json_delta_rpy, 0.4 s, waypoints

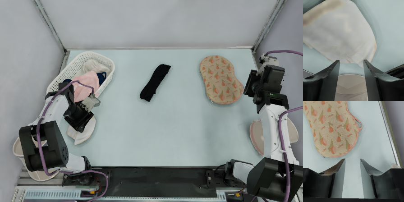R 332 -391 217, 78 -19 -60, -24 -97 0, 28. L 216 366 68, 10 -10 -99, -66 -75 1, 43. Camera -174 1 963, 51 3 -86, 2 -100 -2

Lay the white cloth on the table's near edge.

{"right": {"position": {"x": -0.1, "y": 0.0, "z": -0.1}, "rotation": {"roll": -0.1, "pitch": 0.0, "yaw": 0.0}}, "left": {"position": {"x": 0.5, "y": -3.0, "z": -0.4}, "rotation": {"roll": -0.8, "pitch": -1.3, "yaw": 0.0}, "grip": 0.50}}
